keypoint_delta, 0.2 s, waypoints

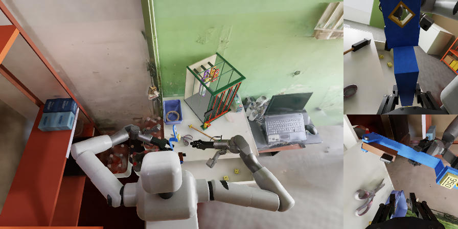R 119 1066 431, -87 46 20, -44 -89 13, 26. L -13 1084 420, 93 16 -33, -24 -41 -88, 30. Camera 1241, -1 85 52, 100 1 0

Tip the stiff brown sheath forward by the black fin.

R494500499502503492506513504 L500501500508512526493487473
